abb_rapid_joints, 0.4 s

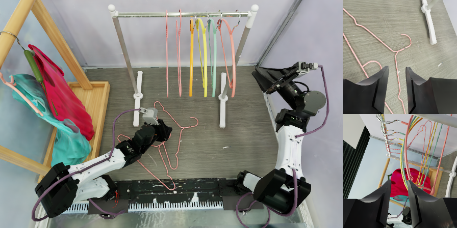R joints -28 70 58 39 -61 101, 336 -291 437, 79 57 22, 31 -7 -95, 31. L joints -50 70 33 14 -14 -37, 258 31 138, 76 -52 -39, -32 -82 47, 31. Camera -86 28 947, 46 -2 -89, -3 -100 1
T_ROB_R: MoveAbsJ [-28.1,69.6,58.1,39.0,-60.6,100.9], vmax, fine, tool0;
T_ROB_R: g_MoveTo 31.2;
T_ROB_L: MoveAbsJ [-50.4,70.0,33.0,13.7,-14.1,-36.7], vmax, fine, tool0;
T_ROB_L: g_MoveTo 30.6;

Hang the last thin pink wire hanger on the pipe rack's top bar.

T_ROB_R: g_MoveTo 31.5;
T_ROB_L: MoveAbsJ [-61.6,81.2,42.0,3.2,-32.5,-38.0], vmax, fine, tool0;
T_ROB_L: g_MoveTo 27.2;
